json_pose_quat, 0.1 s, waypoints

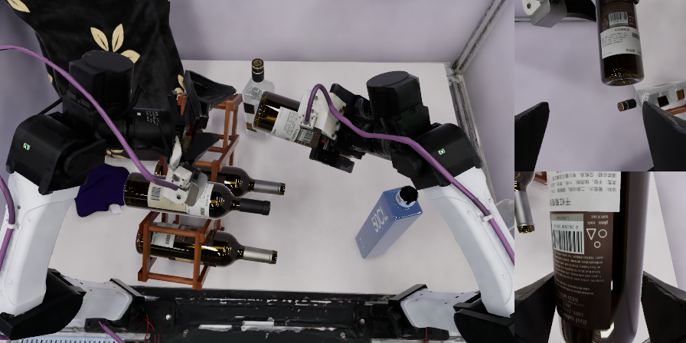R 289 -116 340, 51 62 -60, 86 -29 43, 74. L 235 68 464, 22 -89 -41, -31 33 -89, 84. Camera -120 -7 981, 45 3 -89, 2 -100 -2
{"right": {"position": [0.289, -0.116, 0.340], "rotation": [0.069, -0.670, -0.593, -0.441], "gripper": 0.074}, "left": {"position": [0.235, 0.068, 0.464], "rotation": [0.004, -0.194, 0.816, -0.545], "gripper": 0.084}}

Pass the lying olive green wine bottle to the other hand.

{"right": {"position": [0.284, -0.110, 0.375], "rotation": [0.053, -0.638, -0.592, -0.489], "gripper": 0.034}, "left": {"position": [0.240, 0.060, 0.467], "rotation": [0.014, -0.189, 0.816, -0.547]}}
